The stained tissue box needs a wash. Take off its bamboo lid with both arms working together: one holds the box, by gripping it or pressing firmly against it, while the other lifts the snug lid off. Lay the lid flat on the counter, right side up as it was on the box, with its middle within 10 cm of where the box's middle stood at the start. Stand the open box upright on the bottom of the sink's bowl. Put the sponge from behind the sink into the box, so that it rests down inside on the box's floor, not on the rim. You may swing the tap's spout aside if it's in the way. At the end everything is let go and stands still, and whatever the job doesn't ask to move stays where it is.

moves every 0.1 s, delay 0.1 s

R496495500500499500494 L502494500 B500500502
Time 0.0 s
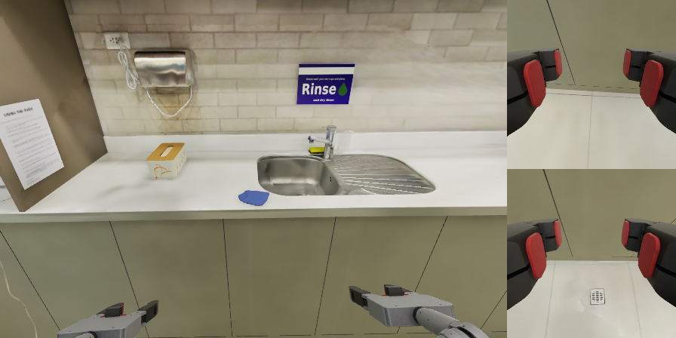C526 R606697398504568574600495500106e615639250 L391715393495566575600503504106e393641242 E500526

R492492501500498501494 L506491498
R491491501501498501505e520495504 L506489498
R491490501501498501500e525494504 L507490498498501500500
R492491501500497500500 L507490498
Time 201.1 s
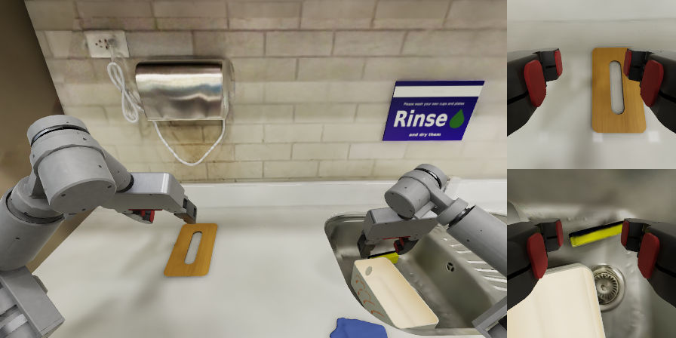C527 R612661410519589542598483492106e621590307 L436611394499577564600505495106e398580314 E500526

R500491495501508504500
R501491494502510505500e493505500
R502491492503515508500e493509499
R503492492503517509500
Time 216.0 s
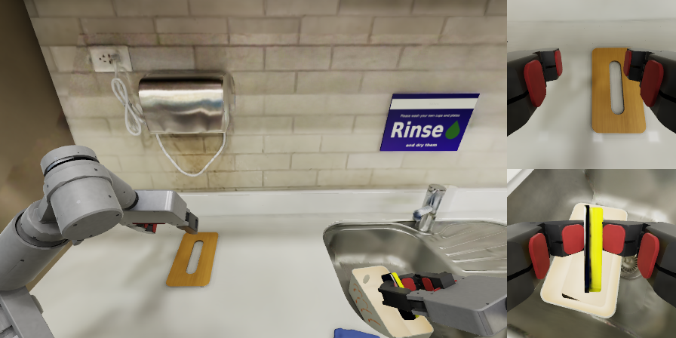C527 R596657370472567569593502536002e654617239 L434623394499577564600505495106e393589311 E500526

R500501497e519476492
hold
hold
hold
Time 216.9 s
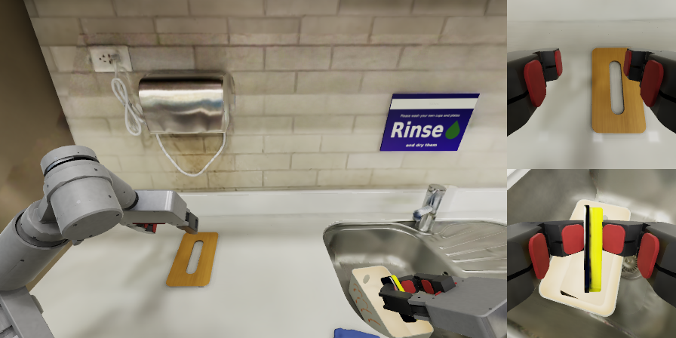C527 R595659369470567568592500539002e660610236 L434623394499577564600505495106e393589311 E500526

R501503500
R500503500
R499503501e509484500
R499503501e512479501
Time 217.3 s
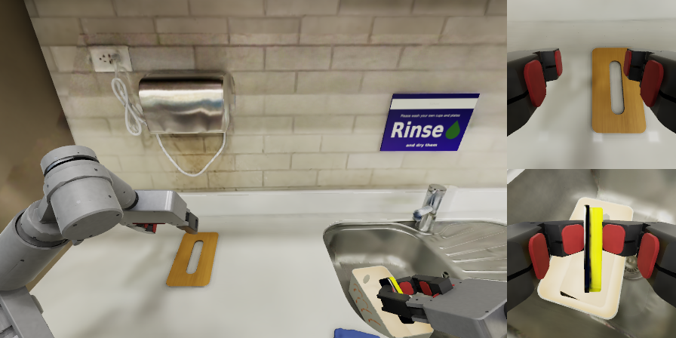C527 R595661369470567568592500540002e663605236 L434623394499577564600505495106e393589311 E500526

R499504500
R499503500
R499504500e507486502
R500502500e509481503
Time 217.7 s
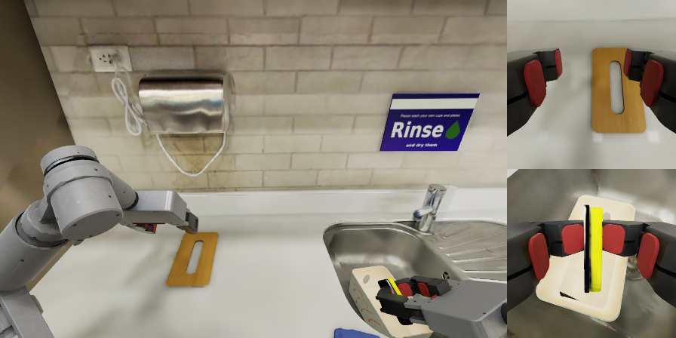C527 R594663369470567568592500540002e665600236 L434623394499577564600505495106e393589311 E500526

R500503499
R501502501
R500503501
R499503500e505488502
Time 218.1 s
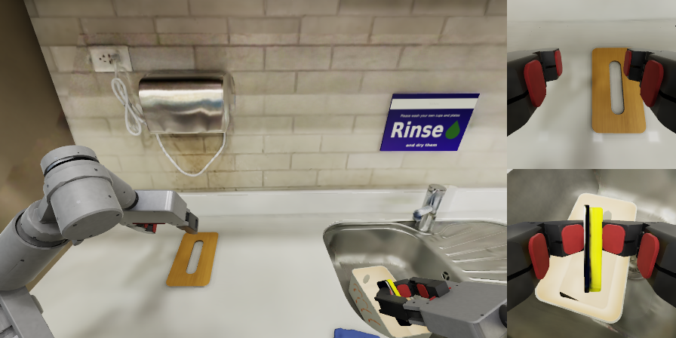C527 R594664369471567568592500539002e667596237 L434623394499577564600505495106e393589311 E500526

R500502500e506485503
R500503499
R500503500
R500502500
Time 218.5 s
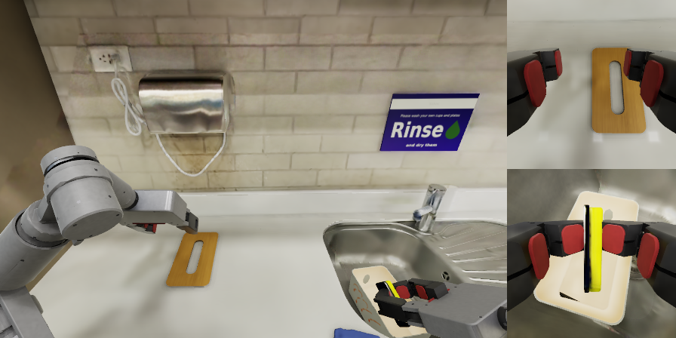C527 R594665369470567569592500540002e668594237 L434623394499577564600505495106e393589311 E500526

hold
Re502494502
Re502494502
hold
